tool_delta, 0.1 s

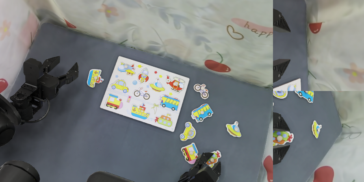R 273 982 -14, 62 63 47, 61 -1 -80, 32. L -247 898 323, 28 61 74, 93 0 -36, 63. Camera 1015, 0 97 24, 100 0 0

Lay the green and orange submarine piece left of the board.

R494501507499500500468 L500500500500500500501
